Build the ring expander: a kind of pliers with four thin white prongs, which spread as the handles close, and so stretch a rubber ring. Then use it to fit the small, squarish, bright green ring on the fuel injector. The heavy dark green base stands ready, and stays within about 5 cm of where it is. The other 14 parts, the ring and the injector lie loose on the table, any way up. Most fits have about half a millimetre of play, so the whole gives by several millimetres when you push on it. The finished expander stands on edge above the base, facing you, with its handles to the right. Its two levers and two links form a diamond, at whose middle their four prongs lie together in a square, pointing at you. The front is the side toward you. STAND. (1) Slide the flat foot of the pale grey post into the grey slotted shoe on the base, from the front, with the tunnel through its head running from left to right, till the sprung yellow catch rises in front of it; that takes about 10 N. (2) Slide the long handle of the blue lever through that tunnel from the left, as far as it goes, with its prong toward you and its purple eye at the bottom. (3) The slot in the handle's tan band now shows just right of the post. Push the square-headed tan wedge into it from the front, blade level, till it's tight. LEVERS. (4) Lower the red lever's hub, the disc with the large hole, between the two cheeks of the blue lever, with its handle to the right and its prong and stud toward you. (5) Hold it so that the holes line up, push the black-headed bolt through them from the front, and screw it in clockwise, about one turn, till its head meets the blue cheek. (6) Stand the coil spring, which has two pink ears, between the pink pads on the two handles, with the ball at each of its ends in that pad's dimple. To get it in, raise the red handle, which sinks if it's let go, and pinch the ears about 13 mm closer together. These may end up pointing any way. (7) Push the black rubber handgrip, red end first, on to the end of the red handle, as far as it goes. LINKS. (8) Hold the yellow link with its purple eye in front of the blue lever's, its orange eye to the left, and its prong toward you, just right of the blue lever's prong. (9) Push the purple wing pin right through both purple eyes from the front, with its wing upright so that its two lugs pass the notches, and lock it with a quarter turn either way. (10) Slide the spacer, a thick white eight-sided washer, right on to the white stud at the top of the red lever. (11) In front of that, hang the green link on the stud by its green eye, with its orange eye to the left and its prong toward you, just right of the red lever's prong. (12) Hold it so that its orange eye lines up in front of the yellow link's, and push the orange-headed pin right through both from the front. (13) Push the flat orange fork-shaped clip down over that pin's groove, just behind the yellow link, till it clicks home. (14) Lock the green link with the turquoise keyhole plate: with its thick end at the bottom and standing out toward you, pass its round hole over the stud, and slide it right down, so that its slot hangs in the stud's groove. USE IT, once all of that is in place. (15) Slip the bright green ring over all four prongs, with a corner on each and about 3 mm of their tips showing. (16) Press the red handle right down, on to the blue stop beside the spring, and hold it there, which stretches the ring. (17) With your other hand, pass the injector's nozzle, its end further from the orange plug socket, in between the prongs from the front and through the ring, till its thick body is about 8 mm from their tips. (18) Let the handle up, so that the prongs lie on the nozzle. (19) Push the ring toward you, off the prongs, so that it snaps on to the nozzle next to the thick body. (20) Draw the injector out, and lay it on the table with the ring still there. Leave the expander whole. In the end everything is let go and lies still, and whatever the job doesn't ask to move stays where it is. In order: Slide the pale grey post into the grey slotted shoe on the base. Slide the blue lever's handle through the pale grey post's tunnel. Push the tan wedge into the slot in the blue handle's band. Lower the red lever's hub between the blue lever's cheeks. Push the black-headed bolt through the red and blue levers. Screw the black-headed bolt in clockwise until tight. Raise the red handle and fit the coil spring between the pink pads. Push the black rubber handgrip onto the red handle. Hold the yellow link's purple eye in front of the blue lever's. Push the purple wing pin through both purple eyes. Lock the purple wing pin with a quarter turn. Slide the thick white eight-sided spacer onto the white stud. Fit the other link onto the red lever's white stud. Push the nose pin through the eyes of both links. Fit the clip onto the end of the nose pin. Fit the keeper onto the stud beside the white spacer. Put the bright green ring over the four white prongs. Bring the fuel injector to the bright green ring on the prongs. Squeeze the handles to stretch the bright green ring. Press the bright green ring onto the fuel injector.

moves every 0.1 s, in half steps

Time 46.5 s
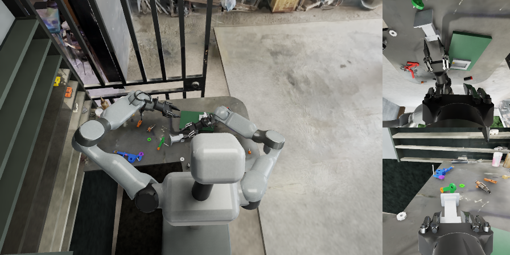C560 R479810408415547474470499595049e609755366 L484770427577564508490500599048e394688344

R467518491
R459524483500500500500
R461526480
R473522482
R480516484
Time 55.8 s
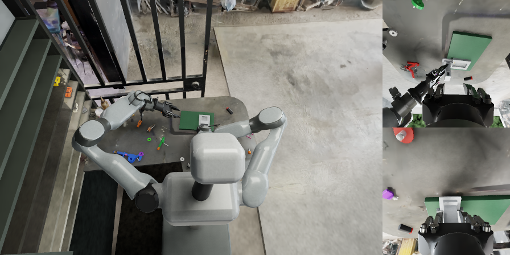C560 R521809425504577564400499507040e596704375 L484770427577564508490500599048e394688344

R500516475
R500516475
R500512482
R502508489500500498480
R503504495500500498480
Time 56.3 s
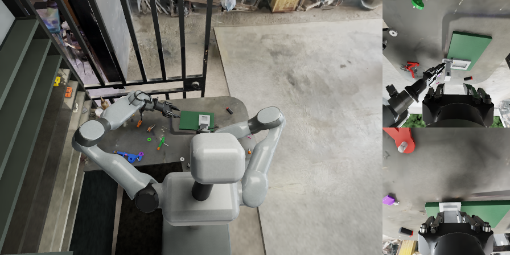C560 R521811422504577564400499507029e595704376 L484770427577564508490500599048e394688344

R503504495498500499486
R503504495
R503504497
R501502498
hold
R501502506
R501502514
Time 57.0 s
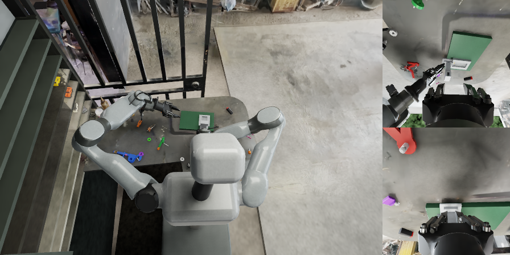C560 R521812422504577563400500507021e595705376 L484770427577564508490500599048e394688344

R503500520
R503500522
R504498524
R504498524
R504498524
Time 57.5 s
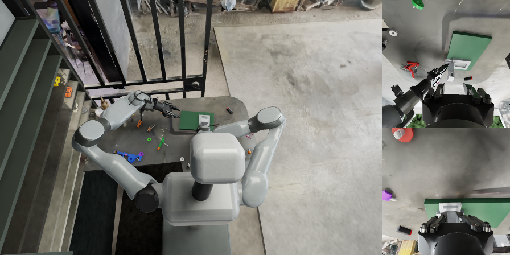C560 R521812427504578563400500507021e596705376 L484770427577564508490500599048e394688344

R504500524
R504500524
R502500516
R502498516
R502500518
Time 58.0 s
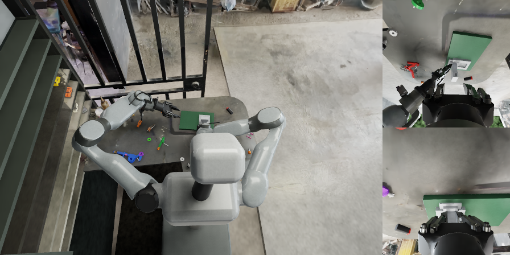C560 R522812431504578563400500507021e596705376 L484770427577564508490500599048e394688344

R503498522
R503498522
R504498524
R502498524
R504498524
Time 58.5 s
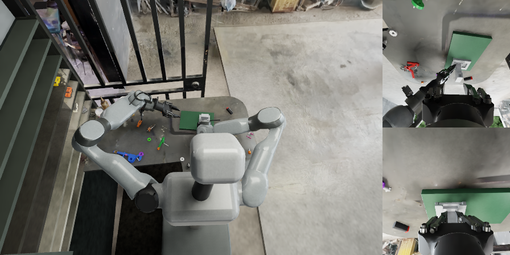C560 R522812436504578563400500507021e596705376 L484770427577564508490500599048e394688344

R503498520
R502498516
R501498512
R500496510502500501500
R501494512
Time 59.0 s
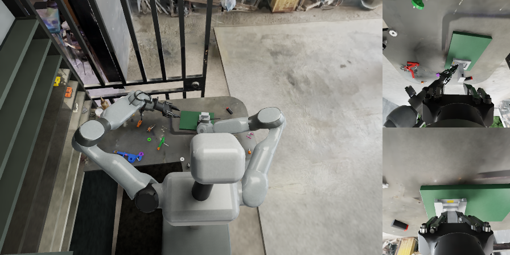C560 R522812439504577563400499507021e596706376 L484770427577564508490500599048e394688344

R503494512
R503494514504502501500
R502494510
R502494508
R502494508
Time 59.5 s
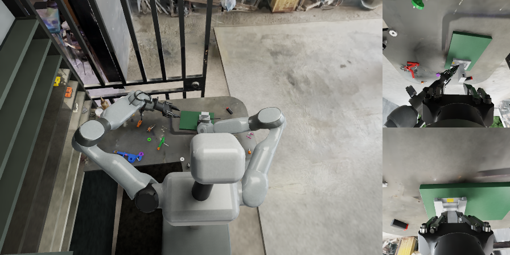C560 R522811439504577564400499507020e596706376 L484770427577564508490500599048e394688344

R502494508
R502494508
R502494508
R502494508
R502494508
R502494508
R502494508 L494508491499500506500e501494496
R502494508 L476530469498504519500e501482485
R502494508 L452556437498508533500e501466471
R502494508 L423576409499512548500e502454456
R502494508 L396582389499514558500e501444444
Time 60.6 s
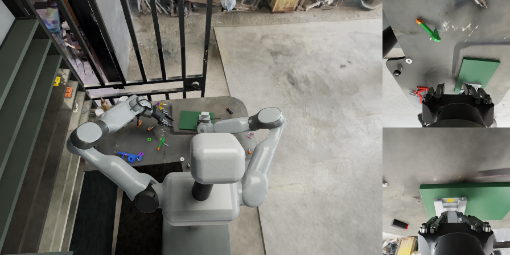C560 R522811439504577564400499507020e596706376 L473782416560580504495499600048e394682338

R502494508 L373576380500514562500e502442432
R502494508 L360564375502514563500e503444423
R502494508 L357548379506514560500e503448417
R502494508 L369530387506516554500e503456417
R502494508 L391518402507514546500e503466423
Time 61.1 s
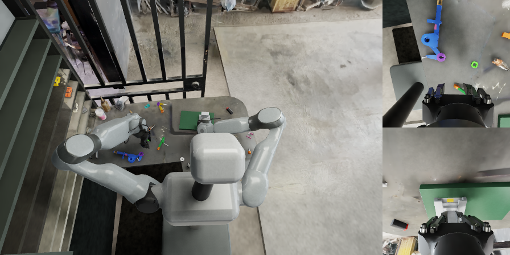C560 R522811439504577564400499507020e596706376 L433798385503600504511495599048e394669318

R502494508 L416508421506512536500e503474434
R502494508 L443502439506510525500e502482448
R502494508 L469500464506506515500e502490467
R502494508 L490500484e501496487
R502494508
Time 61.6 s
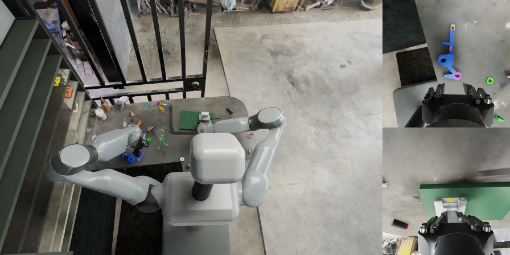C560 R522811439504577564400499507020e596706376 L422798374487599509518494598048e395665308

R502494508
R502494508
R502494508
R502494508
R502494508
R502494508
R502494508
R500494502 L500500502500500500518
R499494494500500500500 L500500502500500500518
R498490492 L491506496499500504512
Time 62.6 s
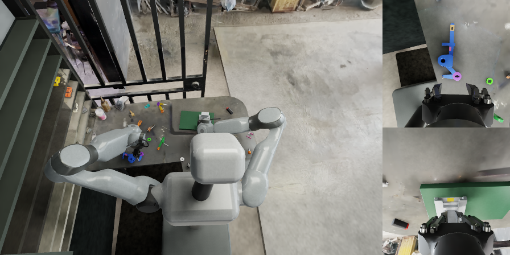C560 R522811439504576564400499508020e597705375 L421798375486599509518493598064e395665308

R498486490 L481514490498502509500
R499488486 L478518487498502509500
R499488486 L480518484498502509500
R499488486 L478518485498502509500
R497486488 L480518486496502509500e520486524
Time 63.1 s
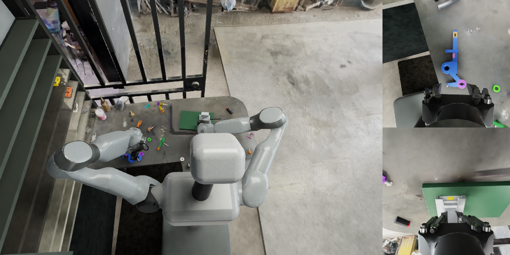C560 R522808437504576564400499507020e597704374 L416802372478597509520496598066e397664311

R498484490 L481520490496500511500e524486533
R498480490 L480520492498502511500
R498480490 L482522494498502509500
R498480490 L478522495496502509500
R498480492 L479522497496502511500e529492547
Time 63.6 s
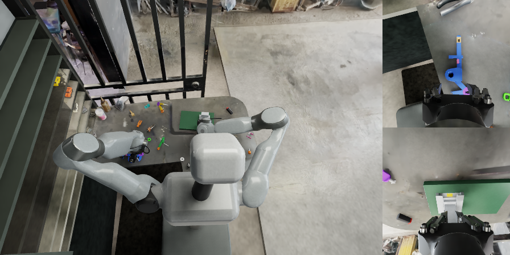C560 R522803435504576564400499508020e598701373 L411807371471595507522499598066e400663318

R498482492 L482518500500502508500e535488543
R499478494 L491510498
R499474494e500474490 L497504495
R499470496e499470488
R499468496 Le515492511
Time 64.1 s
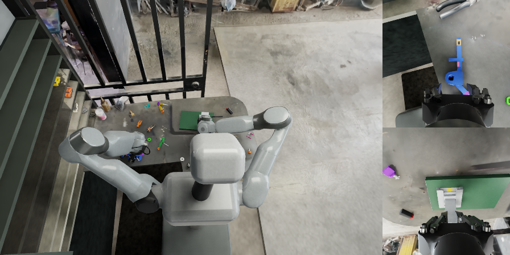C560 R522797434504577564400499508020e599696371 L409809371467594508523500597066e405662323

R499472494 Le519492512
R497474497
R500478498
R499480496
R499482496e498476490
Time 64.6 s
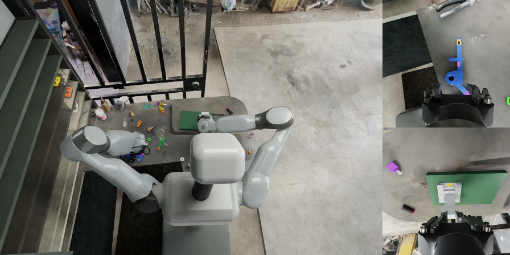C560 R522791434504577564400499508020e600693369 L409809371467594508523500597066e406661324

R499482496e496476491
R500482498 Le514494509
R497488497 Le514494509
R497490497
R499490496
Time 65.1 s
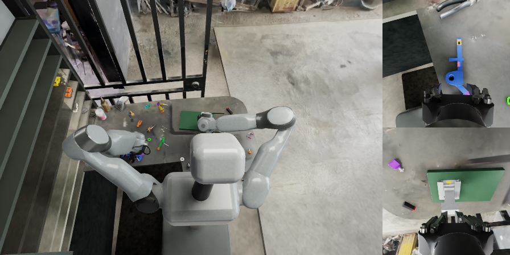C560 R522787434504576564400499508020e600690367 L409809371467594508523500597066e408660325

R499490496
R499490496e496482493
R499490496e494480491
R500490498
R497492497
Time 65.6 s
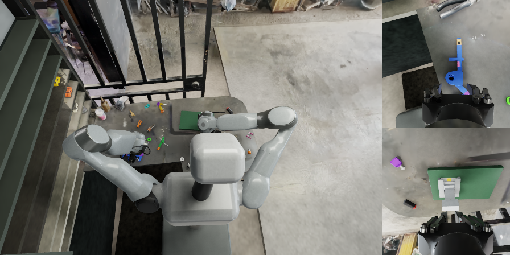C560 R522785434504576564400499508020e600687366 L409809371467594508523500597066e408660325

R497494495
R497494497
R499494496
R499494496
R499492496
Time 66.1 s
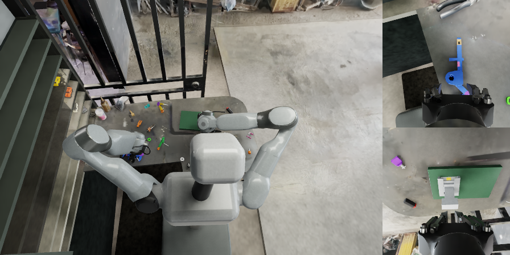C560 R522783434504576564400499508020e600686365 L409809371467594508523500597066e408660325

R499492496e496484493
R499496496e494486493
hold
R497502497
R497502497
R497502497
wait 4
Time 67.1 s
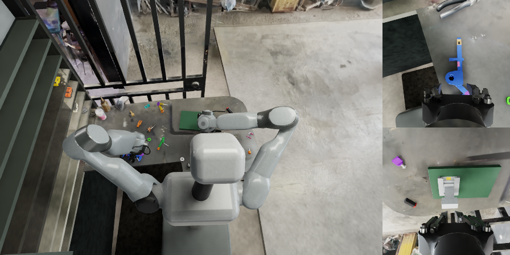C560 R522782434504577564400499508020e599684364 L409809371467594508523500597066e408660326

L495512503
L489522505
L484526504499498502500
L489516505
L493518506
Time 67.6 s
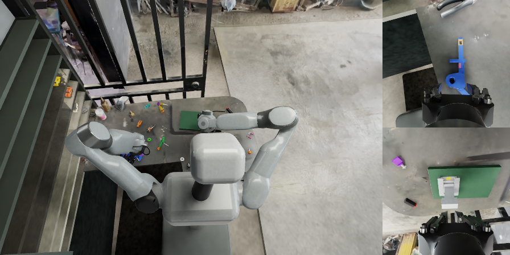C560 R522782434504577564400499508020e599684364 L406813371466594506522501597066e407663330

L491522506
L489526505e502512526
L489520505e508510525
L488516503
L494510501
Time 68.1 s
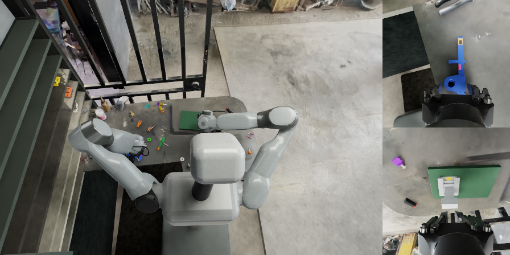C560 R522782434504577564400499508020e599684364 L404819372466594507522501597066e407665335

L498504500
L499500502500500500460
L499500502500500500460
L499500502500500500460
L500500500500500500460
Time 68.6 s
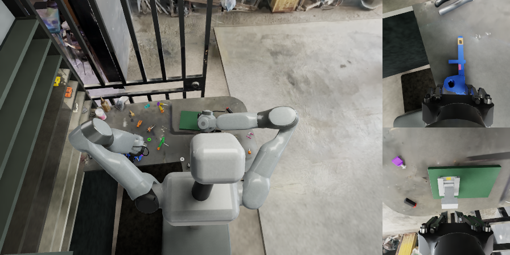C560 R522782434504577564400499508020e599684364 L404819372466594507522501597051e407665334

L500500500500500500460
L500500500500500500460
L500470500
L500440500
L499414506
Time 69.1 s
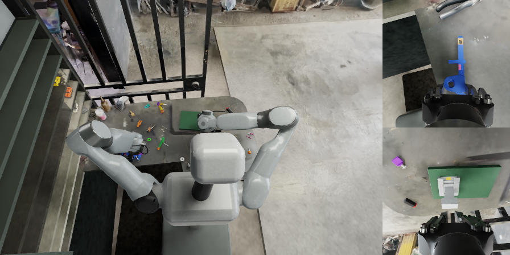C560 R522782434504577564400499508020e599684364 L404811372467594506522502597051e410661328

L499404502
L499400504
L499402504
L499420502
L497438505
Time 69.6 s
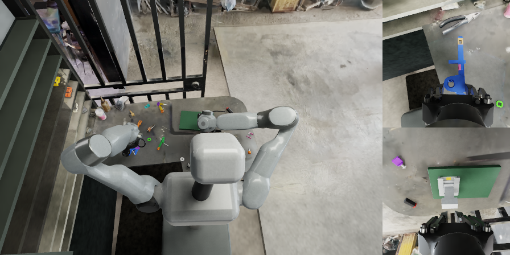C560 R522782434504577564400499508020e599684364 L404789372467594506523502597051e417650310

L499468502
L497488505
hold
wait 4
L502500501501500498490e498500499
L515508505504496491490e486506495
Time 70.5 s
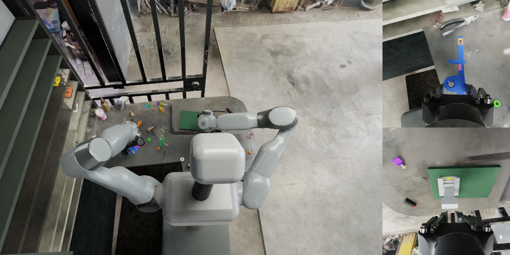C560 R522782434504577564400499508020e599684364 L404787372467594507523501597051e418649306

L531516511506492482490e468516493
L547524518510490471490e450526489
L562524529514486462490e439534484
L574524534514482456490e428546482
L587518545517478449490e419558478
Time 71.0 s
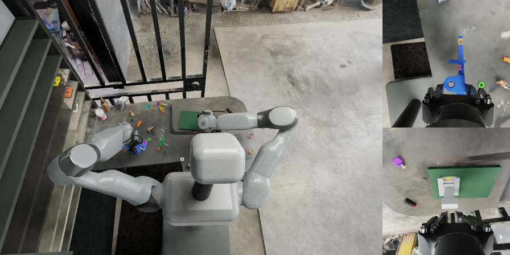C560 R522782434504577564400499508020e599684364 L421793378498599514507486599051e403658303

L597508553519474442490e412572475
L601496563522472435490e410586474
L599482571521468431490e412600473
L592468579519464430490e414614477
L586452587520462426490e421628479
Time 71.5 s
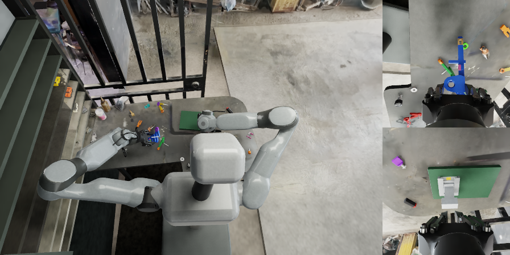C560 R522782434504577564400499508020e599684364 L447788397547579539464477591051e381683296

L574442589517460422490e432640481
L556436592512458421490e443650487
L540434593510456420490e456658490
L525438591504458419490e472664496
L513448583497460418490e488666501
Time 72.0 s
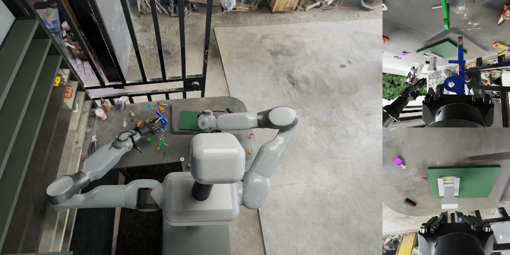C560 R522782434504577564400499508020e599684364 L458772420567530568427514566051e369723294

L503460582494458421490e505664505
L505476573488462423490e519664512
L503490565484468424490e534656515
L508506560481472426490e548644520
L519516553478476431490e557634524
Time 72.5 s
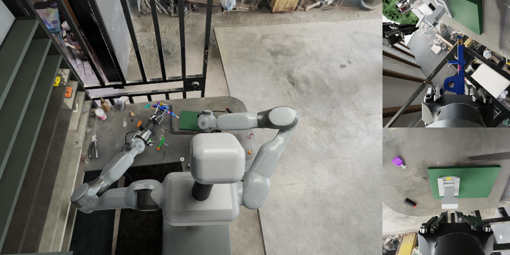C560 R522782434504577564400499508020e599684364 L459769437553501585436567539051e375760296

L533526546475482436490e566622526
L544528539476486440490e570608527
L550528531475490444490e572594526
L557526524476494450490e569580525
L560520519480498459490e565564522
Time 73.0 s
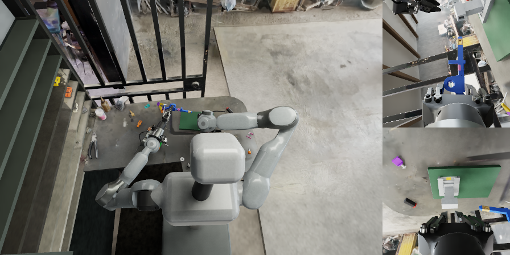C560 R522782434504577564400499508020e599684364 L472779447541498591481598511051e393788303

L559516513482500465490e558552519
L549510509485500473490e547538516
L538504505491502479490e534526513
L522502505495502489490e520516508
L509500502e509506504
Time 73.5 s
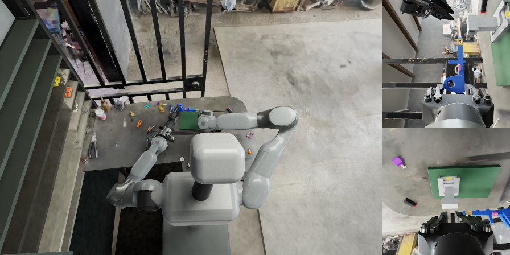C560 R522782434504577564400499508020e599684364 L481782448542500591499600500051e403796306

L502496501
L500494500
L500494500
L500494500
L500494500
L500496500
L500496500
L500496500
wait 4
L500520502e509508494
L500558500e518516481
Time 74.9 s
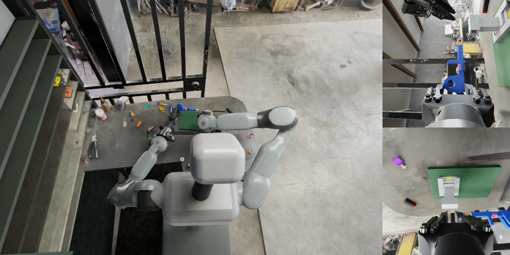C560 R522782434504577564400499508020e599684364 L482783449542498591500600502051e404796306

L500580498e519518477
L498558499e511510485
L500520498
L500506498
L500506500
L500506500
L500506500
L500504498
